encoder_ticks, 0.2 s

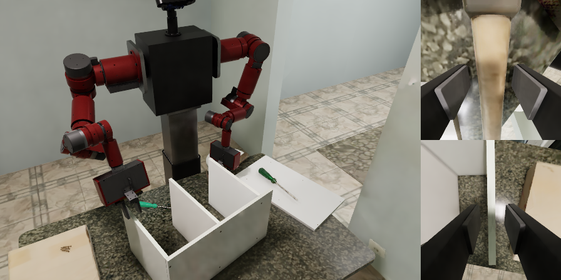R joints 163 -77 62 56 -146 102 5, 546 -387 284, 33 7 -94, 21 -98 0, 30. L joints -85 -106 157 -92 9 102 4, 243 122 22, -1 -4 -100, -93 -36 3, 49. Camera 1285 -494 1039, -73 38 -56, 46 89 0
3901,1169,2755,2688,388,3209,2103,30,1076,845,3834,1004,2150,3212,2095,49

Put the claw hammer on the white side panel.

3901,1169,2755,2688,388,3209,2103,30,1080,842,3829,1013,2151,3203,2098,43
